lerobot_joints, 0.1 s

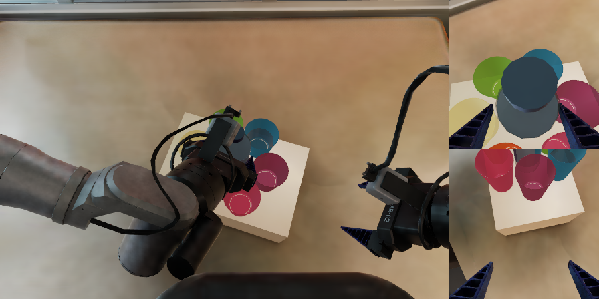R joints -1 -57 -30 -141 -93 97 -109, 265 -237 274, 28 49 -82, 87 -50 0, 88. L joints -98 53 -92 -136 30 69 -9, 387 -17 257, 66 -38 -64, -49 -87 1, 79. Camera 147 3 850, 38 -1 -93, -2 -100 0
{"right_j1.pos": -1.4, "right_j2.pos": -57.2, "right_j3.pos": -29.7, "right_j4.pos": -141.3, "right_j5.pos": -93.2, "right_j6.pos": 96.7, "right_j7.pos": -108.5, "right_grip.pos": 85, "left_j1.pos": -98.2, "left_j2.pos": 53.0, "left_j3.pos": -92.1, "left_j4.pos": -136.4, "left_j5.pos": 30.0, "left_j6.pos": 69.0, "left_j7.pos": -8.7, "left_grip.pos": 76}

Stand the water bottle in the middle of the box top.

{"right_j1.pos": -1.4, "right_j2.pos": -57.2, "right_j3.pos": -29.7, "right_j4.pos": -141.3, "right_j5.pos": -93.2, "right_j6.pos": 96.7, "right_j7.pos": -108.5, "right_grip.pos": 86, "left_j1.pos": -102.0, "left_j2.pos": 56.3, "left_j3.pos": -89.2, "left_j4.pos": -141.0, "left_j5.pos": 35.3, "left_j6.pos": 70.5, "left_j7.pos": -8.4, "left_grip.pos": 76}
